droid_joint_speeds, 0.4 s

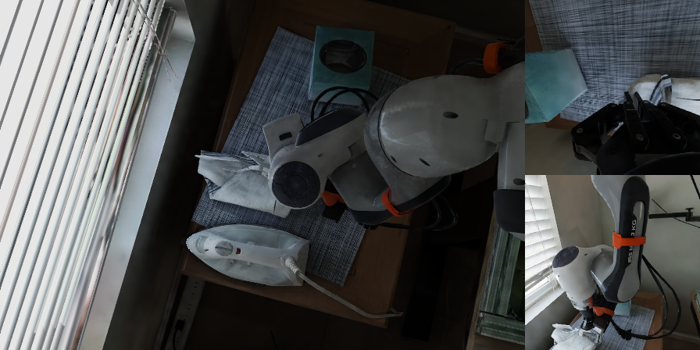R joints 11 30 -10 -136 -45 160 57, 463 -14 86, 0 -31 -95, 19 93 -30, 9. Camera 477 226 1343, 4 -14 -99, -97 -23 0

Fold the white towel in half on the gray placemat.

[-0.98, -0.08, 0.70, -0.14, 0.71, 0.27, -1.03, 0.54]
